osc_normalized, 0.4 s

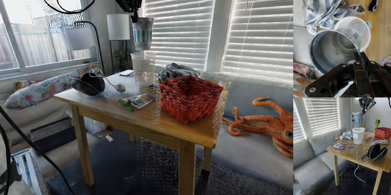R 526 92 275, 29 5 -96, -94 -16 -29, 7. Camera 102 -429 226, 62 68 -39, 73 -68 -2

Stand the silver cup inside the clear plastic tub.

[-0.005, 0.000, -0.336, 0.003, -0.003, 0.000, 0.85]
